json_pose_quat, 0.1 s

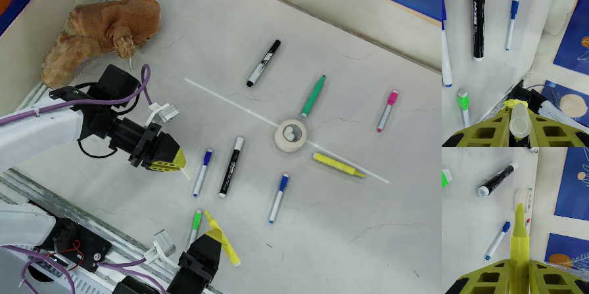R 158 17 84, 96 -2 -29, 29 3 96, 14. L 240 146 115, 5 -93 -36, 26 -33 91, 14. Camera 148 2 758, 24 13 -96, 48 -88 0
{"right": {"position": [0.158, 0.017, 0.084], "rotation": [0.435, 0.562, 0.572, 0.410], "gripper": 0.014}, "left": {"position": [0.240, 0.146, 0.115], "rotation": [0.565, 0.814, 0.123, -0.055], "gripper": 0.014}}

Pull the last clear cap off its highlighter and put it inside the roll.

{"right": {"position": [0.156, 0.012, 0.079], "rotation": [0.436, 0.560, 0.583, 0.395], "gripper": 0.000}, "left": {"position": [0.247, 0.149, 0.113], "rotation": [0.558, 0.820, 0.118, -0.046], "gripper": 0.000}}
